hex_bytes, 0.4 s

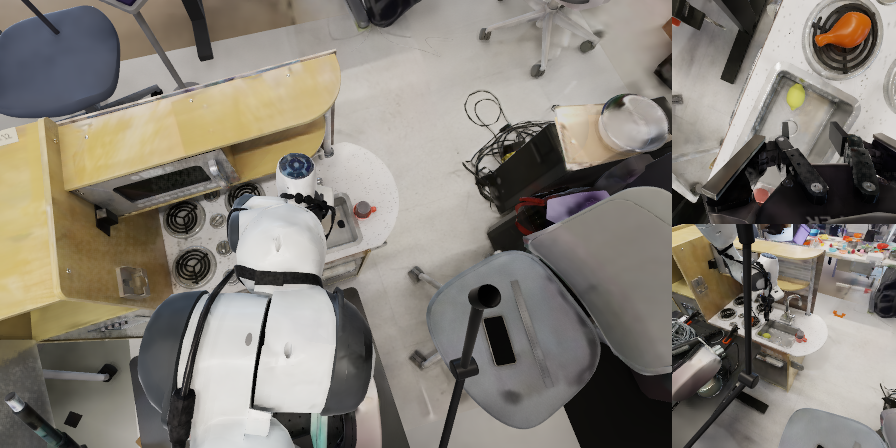R -108 951 285, -10 99 -8, -70 -2 71, 50. Camera 1070, 0 96 29, 100 0 0

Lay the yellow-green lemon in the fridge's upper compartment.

7CE8078E081A8048066F0
